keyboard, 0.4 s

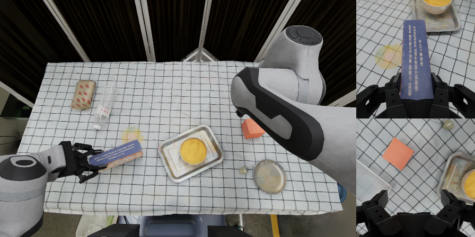R 253 618 291, 1 100 -2, -74 0 -67, 85. L -278 709 121, 59 76 26, 38 2 -93, 45. Camera 833, 1 93 37, 100 -1 0

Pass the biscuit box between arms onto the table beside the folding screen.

R> d42 f26 s4 e11 L> a1 f11 x1
